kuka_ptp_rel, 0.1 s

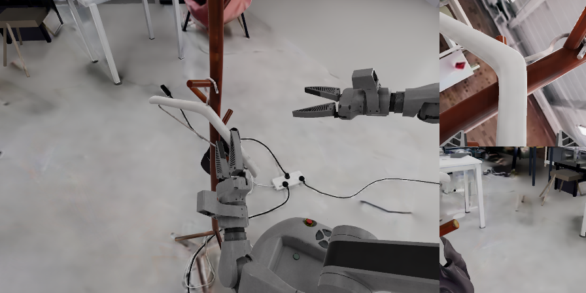R joints -128 4 8 -162 5 -16 6, 341 -259 1005, 93 1 -36, 0 -100 0, 119. L joints 59 10 2 -84 -55 31 -62, 481 -8 991, 50 -80 34, -56 0 83, 70. Camera 263 450 1563, 30 -57 -76, -88 -47 1

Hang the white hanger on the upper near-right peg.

L: PTP_REL {A1 -0.31, A2 0.46, A3 1.23, A4 0.03, A5 -1.12, A6 -0.54, A7 0.89}
